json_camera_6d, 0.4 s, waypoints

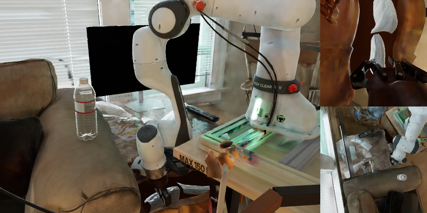R 12 369 1022, 16 83 54, 43 43 -79, 55. Camera 781, 0 -93 -36
{"arm": {"position": [0.012, 0.369, 1.022], "rotation": [0.888, -0.357, 0.292, 0.433, 0.432, -0.791], "gripper": 0.055}}

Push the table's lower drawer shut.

{"arm": {"position": [0.011, 0.329, 1.005], "rotation": [0.880, -0.364, 0.306, 0.448, 0.421, -0.789], "gripper": 0.055}}
